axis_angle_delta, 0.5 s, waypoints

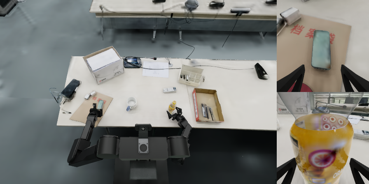R 409 -287 58, 85 50 -14, 51 -86 0, 92. L 406 406 67, 77 -7 -64, -8 -100 2, 64. Camera -127 28 1358, 49 0 -87, 0 -100 0

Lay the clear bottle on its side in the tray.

right position: 0.0 0.0 0.0; rotation: -0.53 -0.72 0.45 0.1; gripper: 4.8
left position: -0.7 0.1 5.9; rotation: 0.35 -0.91 -0.20 1.7; gripper: 6.5
